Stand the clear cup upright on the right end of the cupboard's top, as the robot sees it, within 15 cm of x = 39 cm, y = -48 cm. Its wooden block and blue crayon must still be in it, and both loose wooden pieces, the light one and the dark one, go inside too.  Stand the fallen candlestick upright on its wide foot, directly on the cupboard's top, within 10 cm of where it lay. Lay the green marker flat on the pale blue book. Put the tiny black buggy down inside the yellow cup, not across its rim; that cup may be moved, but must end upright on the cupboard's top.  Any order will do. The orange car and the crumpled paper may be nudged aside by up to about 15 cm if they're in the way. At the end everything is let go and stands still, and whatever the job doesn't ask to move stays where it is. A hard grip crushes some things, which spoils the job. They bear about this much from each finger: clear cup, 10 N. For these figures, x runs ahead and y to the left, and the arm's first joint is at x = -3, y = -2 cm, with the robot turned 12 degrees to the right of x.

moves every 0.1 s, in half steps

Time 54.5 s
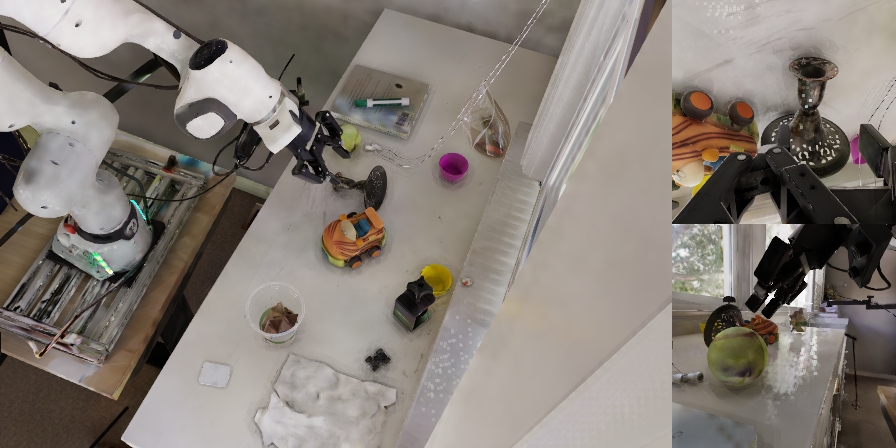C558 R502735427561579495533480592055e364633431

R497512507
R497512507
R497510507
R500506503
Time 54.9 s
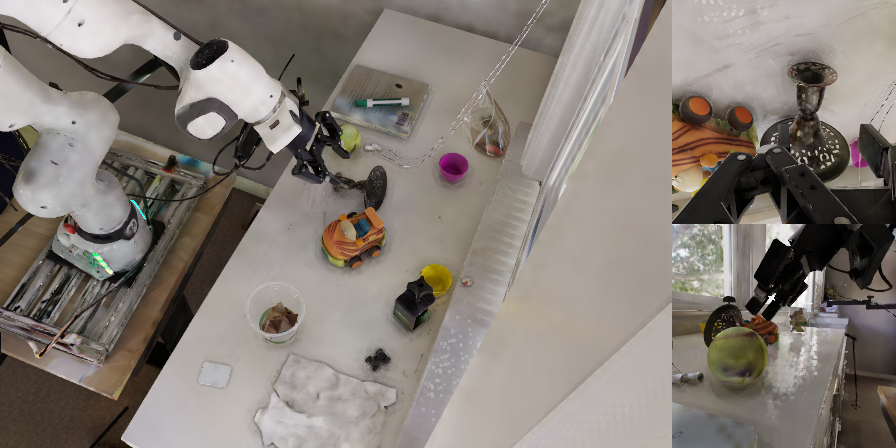C558 R502736428561579495534480592055e365633431

hold
hold
hold
hold
R506514501500502500500
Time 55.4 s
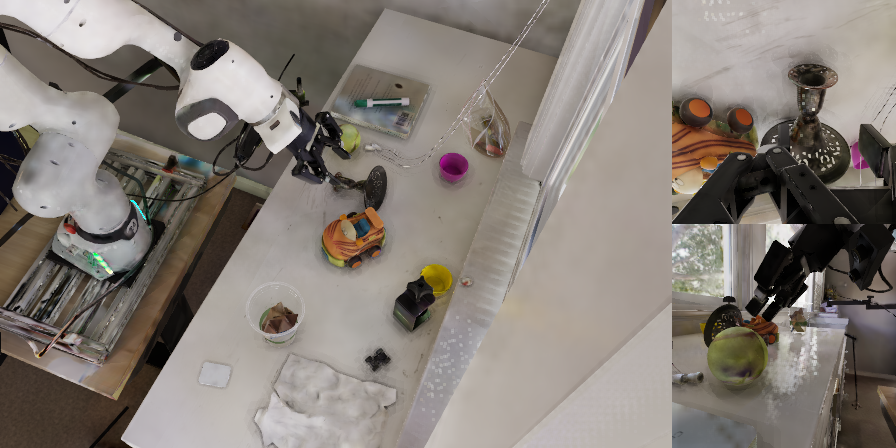C558 R502736428561579495534480592055e366633432

R510528500500504500500
R517552500
R524570500500504500500
R523568498
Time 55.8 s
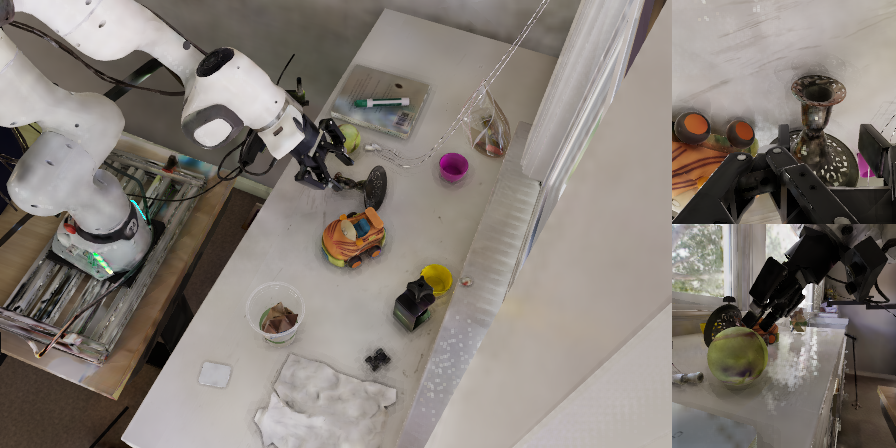C558 R504743428561579492536481591055e373633434

R523560498
R520536501
R518516502
R517502503503500500460
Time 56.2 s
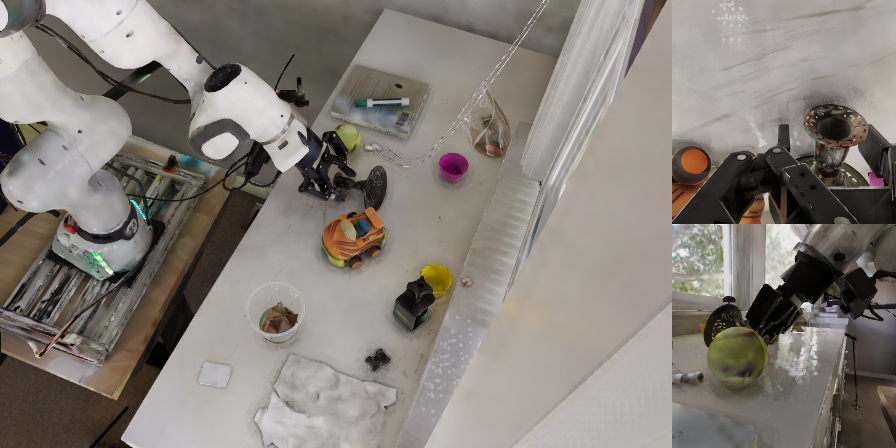C558 R505750428561579493536481591053e382633435

R515494504502500499460
R512492504502500499460
R511492502500500500460
R508494501500500500469
